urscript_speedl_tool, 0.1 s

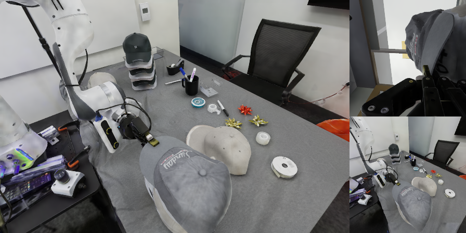R -83 401 328, 66 -18 -73, 15 98 -11, 5. Camera 617, -4 67 74, 100 6 0

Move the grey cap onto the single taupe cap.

speedl(in_tool([-0.075, -0.198, 0.058, 0.02, -0.05, 0.00]), a=5)
rq_move(255)
